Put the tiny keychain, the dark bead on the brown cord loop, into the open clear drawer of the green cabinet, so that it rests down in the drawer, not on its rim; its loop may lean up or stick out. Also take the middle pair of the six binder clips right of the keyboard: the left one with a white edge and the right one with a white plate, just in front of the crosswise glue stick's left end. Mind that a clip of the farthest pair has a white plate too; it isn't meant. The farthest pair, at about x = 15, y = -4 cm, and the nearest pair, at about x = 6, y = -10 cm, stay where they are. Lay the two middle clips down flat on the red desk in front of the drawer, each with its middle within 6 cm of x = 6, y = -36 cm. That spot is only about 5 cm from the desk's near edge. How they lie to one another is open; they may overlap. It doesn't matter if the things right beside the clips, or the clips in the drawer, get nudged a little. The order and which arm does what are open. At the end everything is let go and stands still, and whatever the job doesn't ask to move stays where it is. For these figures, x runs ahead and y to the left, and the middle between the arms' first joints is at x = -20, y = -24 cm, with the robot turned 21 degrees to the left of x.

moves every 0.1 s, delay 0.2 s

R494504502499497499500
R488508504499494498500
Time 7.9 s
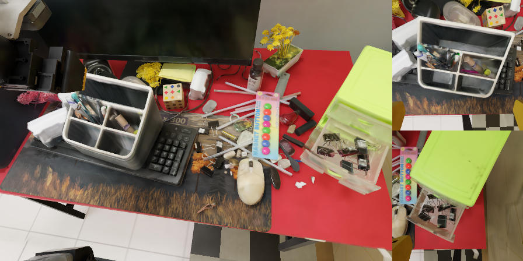C558 R581563296506587548599501485093 L436565319508589545599499484093

R477516508498489497485
R472519511498486496485
R470518514500483494491
R470516515501483492500
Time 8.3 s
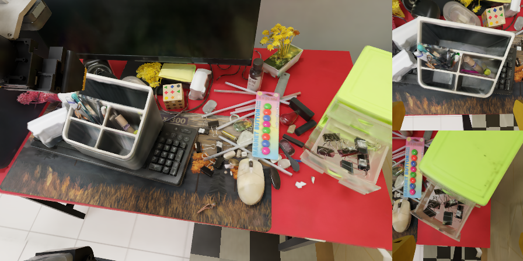C558 R575568297501590545600502493083 L436565319508589545599499484093

R476513514502485492500
R476513515502485492485
R476515516502484493485
R477516516501485493492
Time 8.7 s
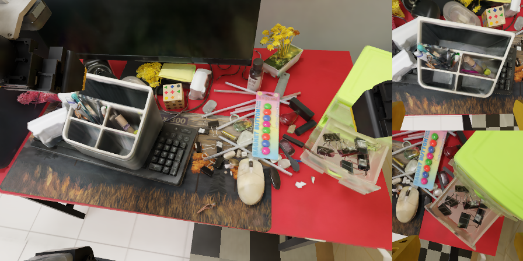C558 R564575300496591541599499513075 L436565319508589545599499484093

R474520518500484493500
R473521519500484493500
R475520517500485493500
R474520517500484493485
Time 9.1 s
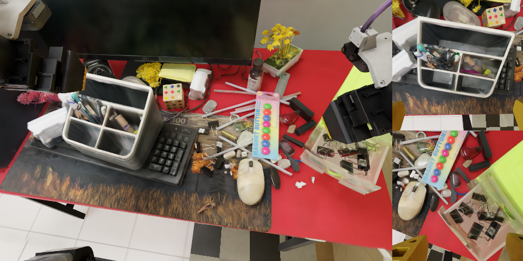C558 R554581303493592538595495530064 L436565319508589545599499484093

R473521518501483493485
R474520517501484494492
R473521517500483494500
R471521518500483493500
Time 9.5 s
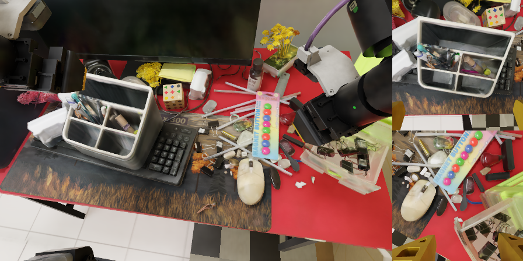C558 R544588307490594534588492546050 L436565319508589545599499484093

R473520517500484494500
R471520517500483494485
R471518519501483494485
R472515519502483495492
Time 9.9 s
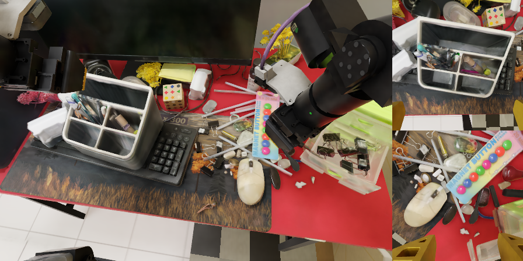C558 R535596310489596528578491561047 L436565319508589545599499484093

R469514521502482495500
R468512522502481495500
R472509521503483496500
R472512519502481495489
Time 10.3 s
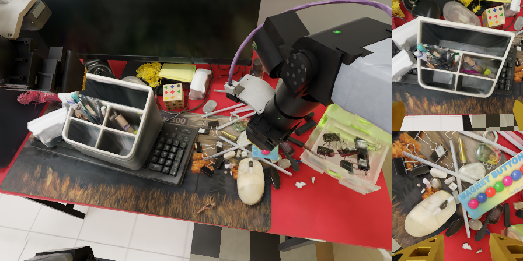C558 R525605313489597521566491575036 L436565319508589545599499484093

R473513517500478495489
R470516518500475494494
R470521515498473494500
R473524511497473493500
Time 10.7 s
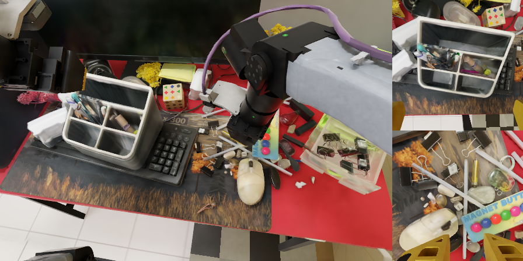C558 R516610318489598518550490586025 L436565319508589545599499484093

R475524510496472493500
R480522506496472493500
R484521503495472493500
R489520499494472492500
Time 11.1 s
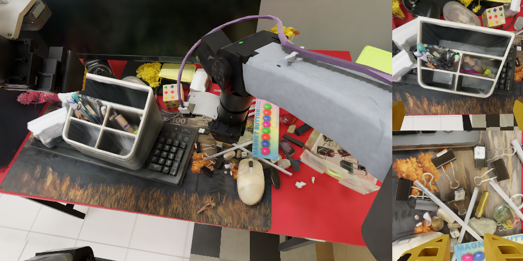C558 R507619322490599513526490596025 L436565319508589545599499484093

R492520497493472492500
R497514494494479493500
R499513492493481493500
R500511492493483493500
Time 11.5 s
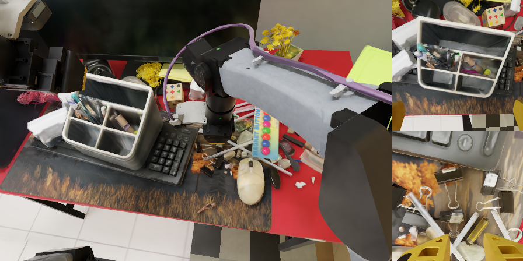C558 R502625325492599509501491600025 L436565319508589545599499484093

R499511494494483493500
R502510492494488494500
R503509491494489494500
R503508492494489494500
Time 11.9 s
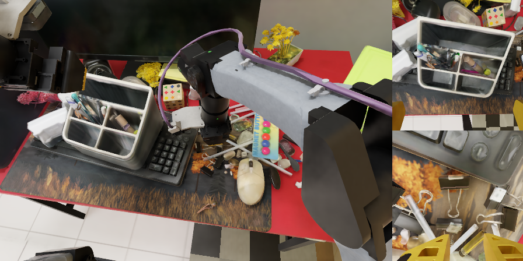C558 R500628325494600506486494599025 L436565319508589545599499484093

R502509493494489494500
R501510492494489494500
R502510490493489493500
R504507490494492494500
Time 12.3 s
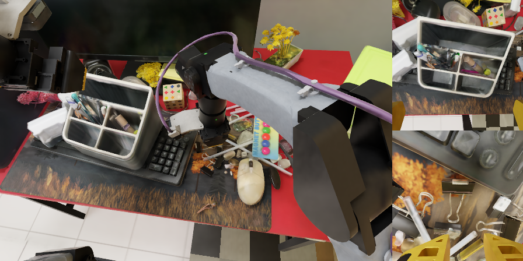C558 R499630325495600504477495597025 L436565319508589545599499484093

R505504491495494494500
R507503491495496495500
R507503492495497495500
R506503492495498495500
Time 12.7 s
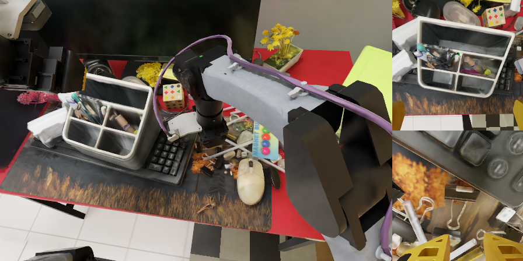C558 R498632325496600502471497596025 L436565319508589545599499484093

R506503492495498495500
R506503492496499496500
R505502492496499497500
R503501495498499498500
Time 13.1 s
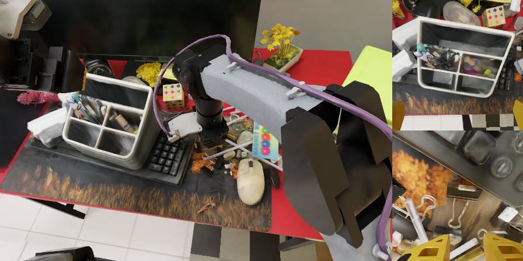C558 R499632325498600501469499595025 L436565319508589545599499484093

R502501497
hold
hold
hold
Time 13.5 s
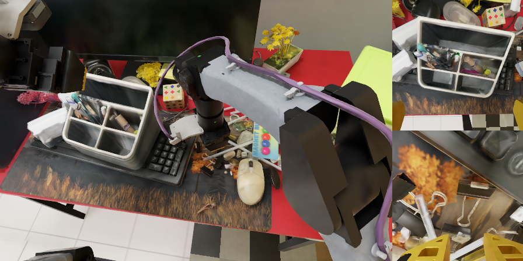C558 R500632323500600498468502595025 L436565319508589545599499484093

R495501499
R490502498
R487506498
R487508499
R492509501
R496509503501503501500
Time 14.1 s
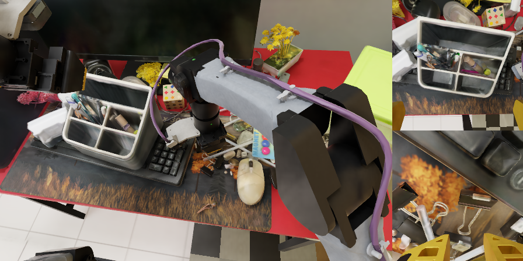C558 R497634322501600498466502594025 L436565319508589545599499484093

R498506505502503501500
R498507506502503501500
R497510506502503502500
R497511506502503502500
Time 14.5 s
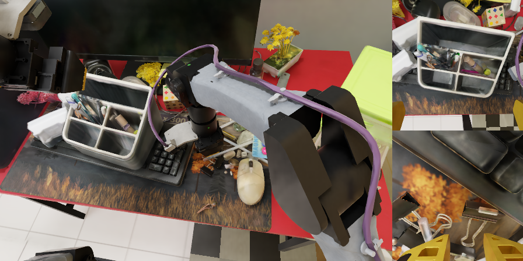C558 R496636321502600496465504594025 L436565319508589545599499484093

R497511506502503502500
R498512505502503502500
R498512504502503502500
R498512504502503502500
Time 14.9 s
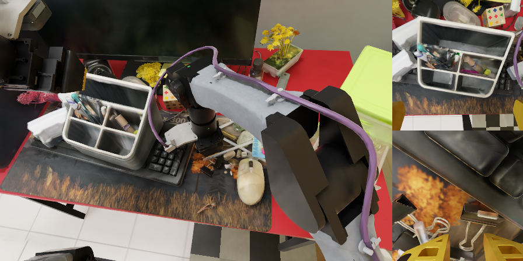C558 R496637321502600496465504594025 L436565319508589545599499484093

R498510505502503502500
R498508505502503502500
R498508504502503502500
R498508504502503502500
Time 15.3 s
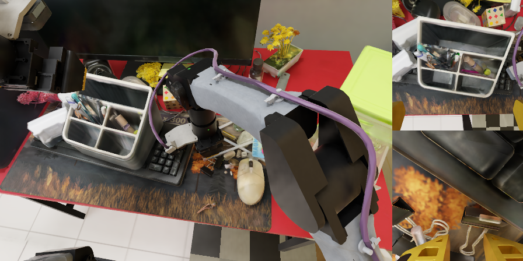C558 R496638321502600496465504594025 L436565319508589545599499484093

R498508504502503502500
R499508503501503501500
R499508503501503501500
R499508503501503501500
R499508507501503501500
R499508510501503501500
R498508510502503502500
R497508509502503501500
R498508507501503501500
R498508507501503501500
R499508507501503501500
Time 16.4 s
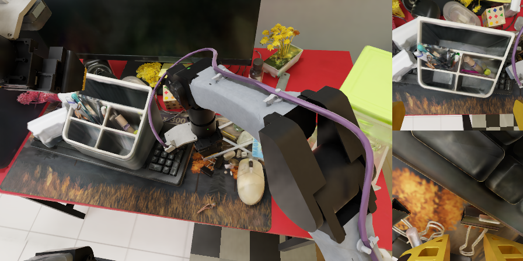C558 R496638322502600497465503594025 L436565319508589545599499484093

R499508506
R499507506
R499507506
R499508505
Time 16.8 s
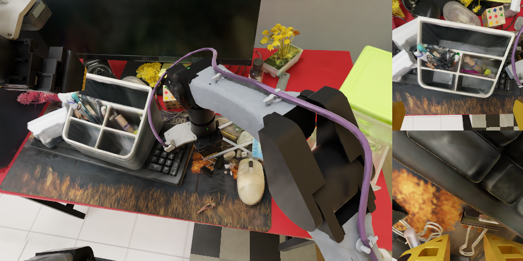C558 R496638322501600497466503594025 L436565319508589545599499484093

R500508505
R500508505
R500501503
R501494502
R502489504
R503485506
R505485505
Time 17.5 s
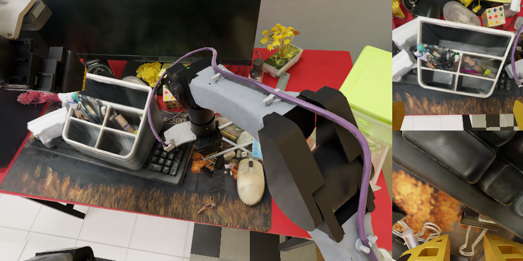C558 R495638323501600498466503594025 L436565319508589545599499484093

R508485503
R509491499
R507495498
R506499498
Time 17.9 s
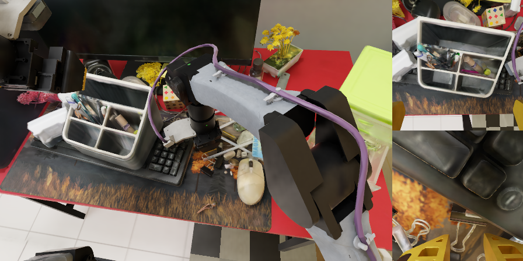C558 R495637325500600499467501594025 L436565319508589545599499484093

R505502497
R505503497
R505505498
R503506500
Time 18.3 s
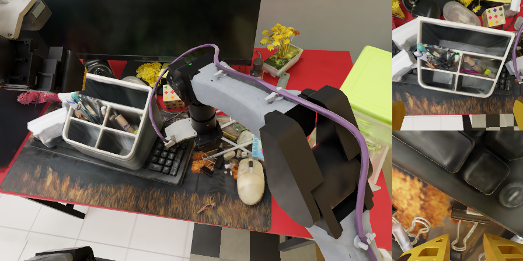C558 R496638324501600498468502595025 L436565319508589545599499484093

R503505501
R503505501
R503505501
R503505500
R503505500
R504505500
R503505500
R504505500
R503505500
R504505500
R503505500500500500495
R504505500500500500495
R504505499500500500492
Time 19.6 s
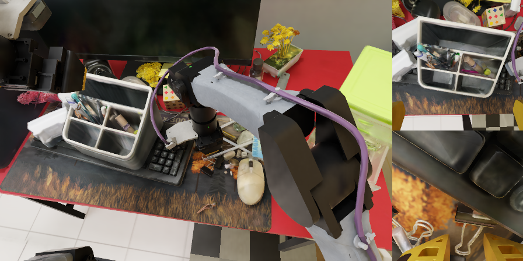C558 R496639324501600498468503595024 L436565319508589545599499484093

R503505499500500500492
R504505498499500500492
R504505497499500500494
R504505496498500500495
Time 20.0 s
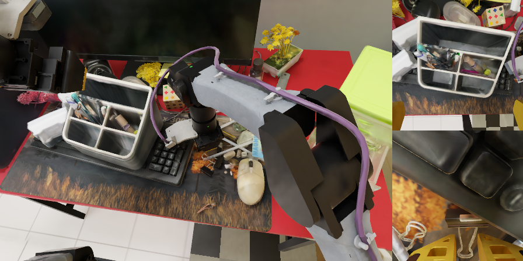C558 R496639325500600500468500595014 L436565319508589545599499484093

R505505496498500499495
R505505496498500499495
R505505496498500499506
R505505496
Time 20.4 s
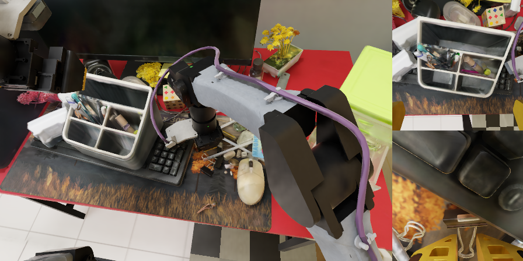C558 R496639325500600500468500595012 L436565319508589545599499484093

R505505496
R505505496
R505505496
R505505496
R505505496
R505505496
R505505496
R505500495
R505495494
R506493492
R506492490
R507489490
R507485489
R507477489
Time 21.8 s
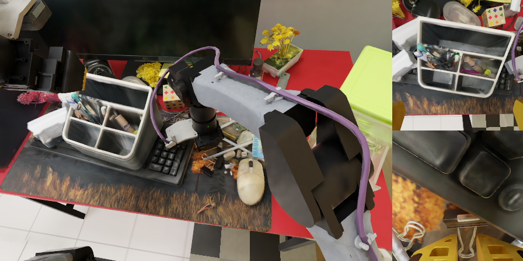C558 R496639325500600500468500595012 L436565319508589545599499484093

R507468489498502499500
R508453488498504499500
R507437489499506500500
R513431485502511501500
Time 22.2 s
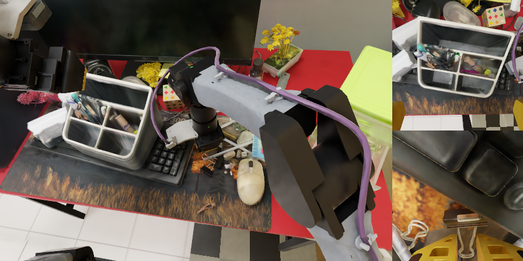C558 R497639324501600498468502595012 L436565319508589545599499484093

R520432477503515501500
R530444466502519501500
R535458461502522501500
R530470468502520501500
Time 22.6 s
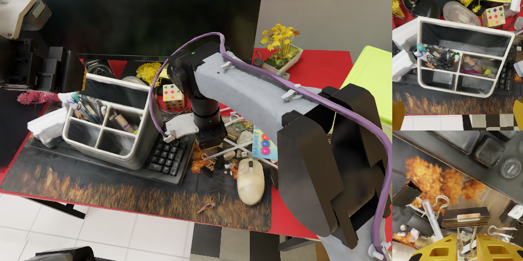C558 R499628320502600498477503597012 L436565319508589545599499484093

R526477475505520502500
R523479479508520503500
R523479479509519503500
R524476480510520504500
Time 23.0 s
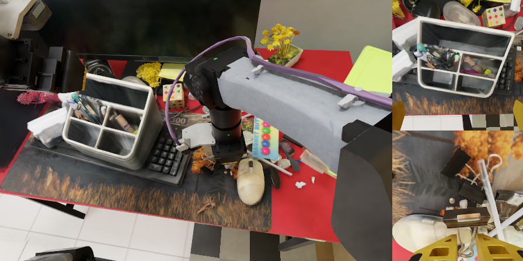C558 R510625308505600493495508600012 L436565319508589545599499484093

R524477481511521504500
R523479481510520504500
R524481480509520503500
R525483479509521503500
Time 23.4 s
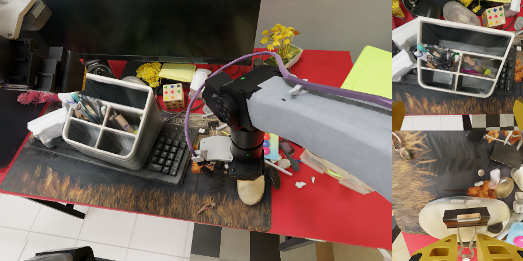C558 R518624298505600494513505599012 L436565319508589545599499484093

R523484480508519503500
R526485480508521503500
R527486480509522502500
R521487487508517502500
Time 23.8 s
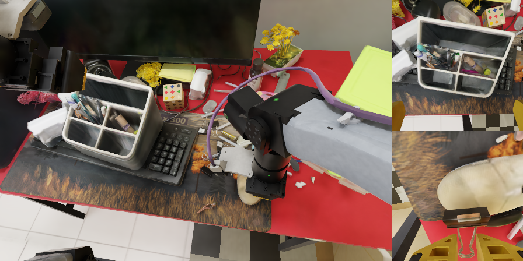C558 R527624289504600495531503595012 L436565319508589545599499484093

R524488488508513502500
R528490488508511502500
R537493482507511502500
R535501485507510502500
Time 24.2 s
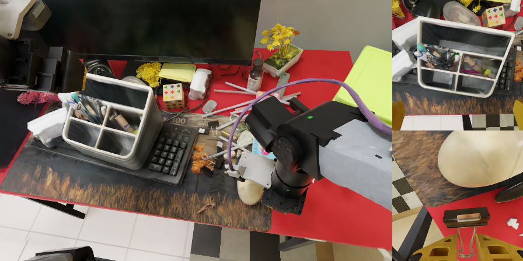C558 R535624282504600497546501589012 L436565319508589545599499484093

R528509490507507501500
R520512495506504501500
R510512502507501501500
R504510508509500502500
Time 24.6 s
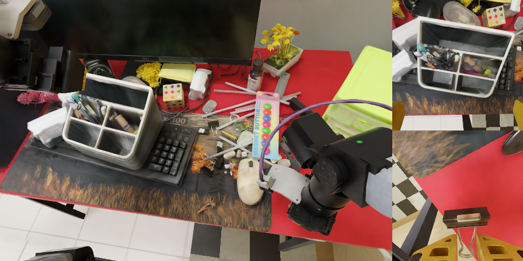C558 R546628275504600496557501582012 L436565319508589545599499484093

R500509510509499502500
R500507510508499502500
R500505510507499501500
R500505509506499501500
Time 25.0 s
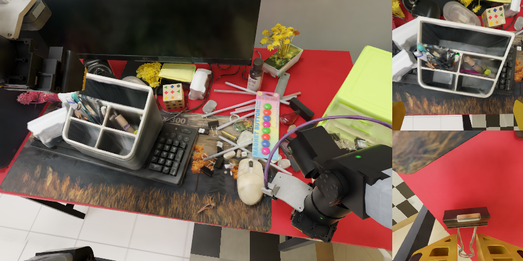C558 R548633274504600497559501581012 L436565319508589545599499484093

R500505507505499501500
R500504506505499501500
R500503506505499501500
R500503506505499500500
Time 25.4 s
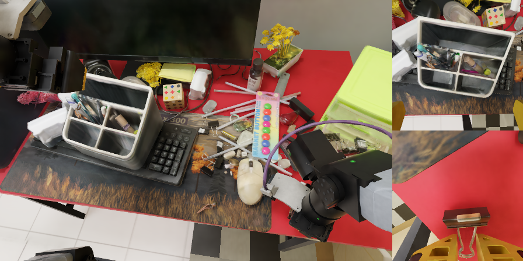C558 R548637275503600498559499581012 L436565319508589545599499484093

R500500506504499500500
R501498506504499500500
R501496505504499501500
R501495505504499501500
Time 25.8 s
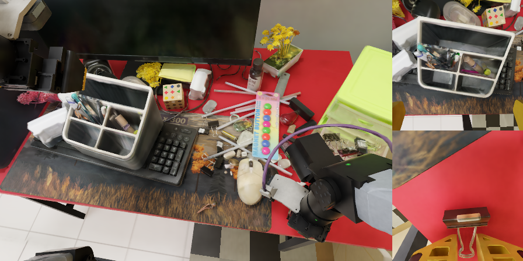C558 R548639275503600499559499581012 L436565319508589545599499484093

R501495504504499500500
R500495503504499500500
R500495503504499500500
R500495503504499500500
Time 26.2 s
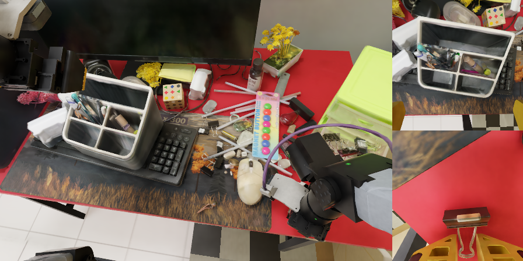C558 R548639275503600499559499581012 L436565319508589545599499484093

R499495504503499501500
R499497502
hold
hold
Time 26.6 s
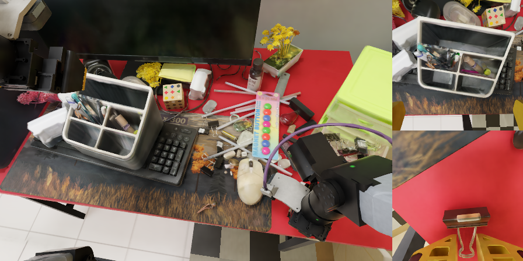C558 R548638276503600502559497581012 L436565319508589545599499484093

R501501500
R502503500
R502504500500500500514
R501503500500500500511
R501502500500500500506
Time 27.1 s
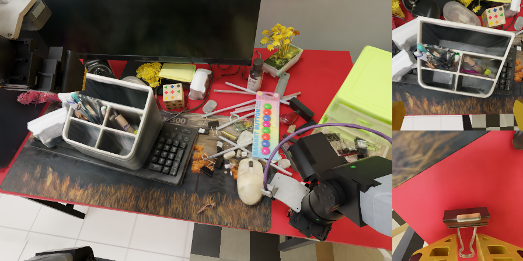C558 R548638276503600503558496581014 L436565319508589545599499484093

hold
hold
hold
R501492499
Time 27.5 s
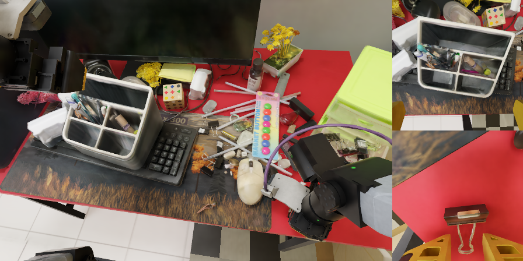C558 R548639276503600503558496582023 L436565319508589545599499484093

R500483499
R498467499
R497452499
R480449507498497500516
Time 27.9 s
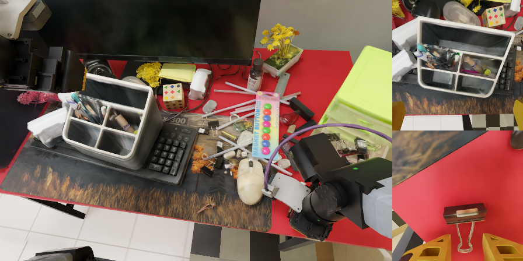C558 R548637276502600504558495582023 L436565319508589545599499484093

R466454509495494499516
R459472511493493498510
R463488512491495497500
R469497513491497497500
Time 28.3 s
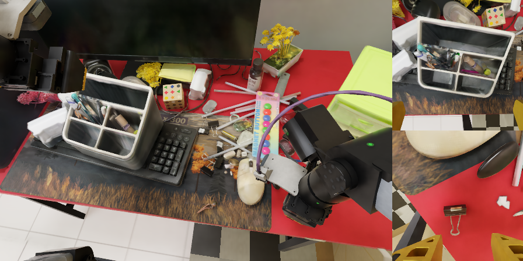C558 R540622283500600510552492585039 L436565319508589545599499484093

R471498519493494498500
R470498524495491499500
R471499526495488499500
R470501526495485499500
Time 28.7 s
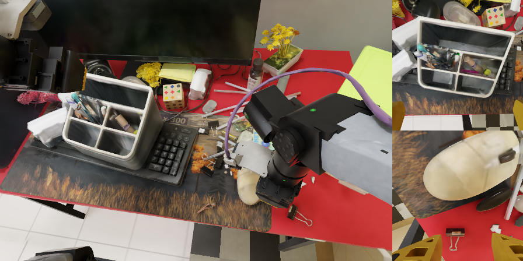C558 R530621291501600505545495589039 L436565319508589545599499484093

R470502527494484499500
R470502527494483499500
R478502516494487499500
R478503514493487499500
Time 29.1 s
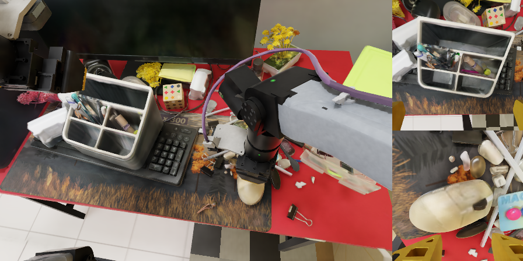C558 R521621303501600506534494594039 L436565319508589545599499484093

R476503515493486498500
R470504523493484499500
R477506514493487499500
R479508510492485498500
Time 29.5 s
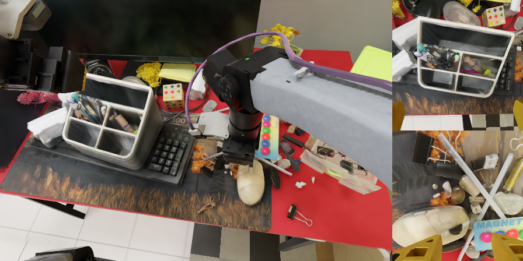C558 R514621313500600506522494597039 L436565319508589545599499484093

R480508507491485498500
R479508507491485499500
R481513501491488499500
R485516494491492499500
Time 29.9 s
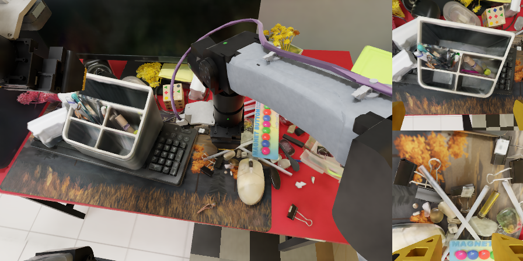C558 R508621322500600507509493599039 L436565319508589545599499484093

R485517493491494499500
R485517493492495499500
R487514493493496500500
R490514490493497500500
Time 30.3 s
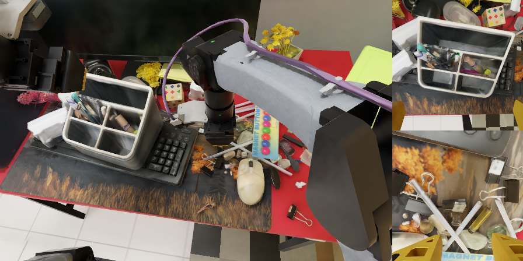C558 R504624324501600505502495600039 L436565319508589545599499484093

R491513489493497500500
R490516489493497500500
R489518488493497500500
R489519488494498500500
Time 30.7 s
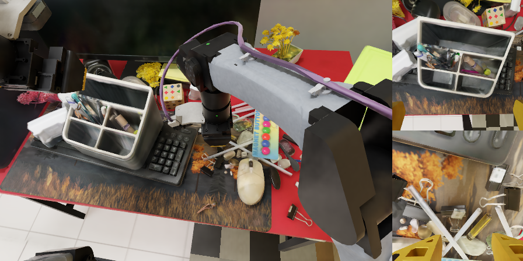C558 R503625325501600504500496600039 L436565319508589545599499484093

R491517489494498500500
R492517490494499500500
R493515492494499500500
R493515492494499501500
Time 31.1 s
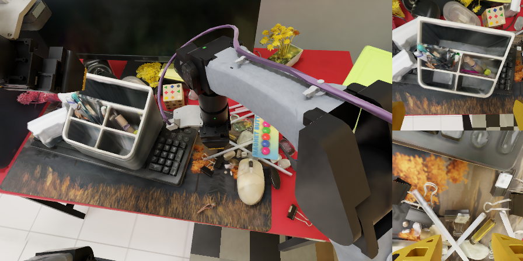C558 R502626324501600503499497600039 L436565319508589545599499484093

R493515492494499501500
R493515492495499501500
R494513493495499500500
R495508495497499500500
R497503497
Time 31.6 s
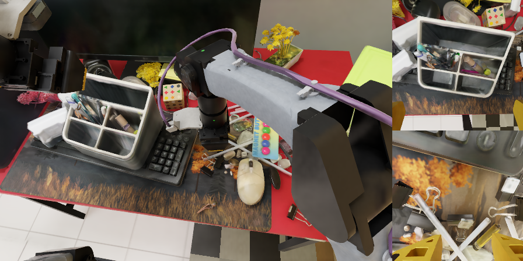C558 R501629323501600500498500600039 L436565319508589545599499484093

R499498499
R501497501
R501497501
R501497501
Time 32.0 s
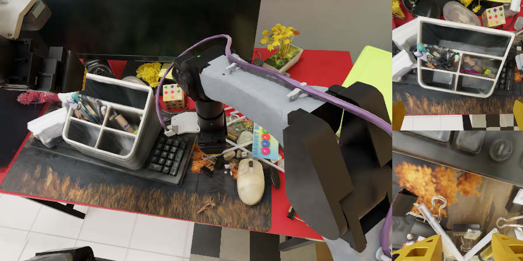C558 R500631321501600498497502600039 L436565319508589545599499484093

R501497501
R501497501
R501497501
R501497501
R500497501
R500497500
R500497500
R501497501
R501497501
R500497500
R500498500
hold
R501498500
R502503502500502500500
R504508504
R504508504
R503511503
R504514503
R506517503
R507519503
R507519503
R507517504
R507517504
R507516503
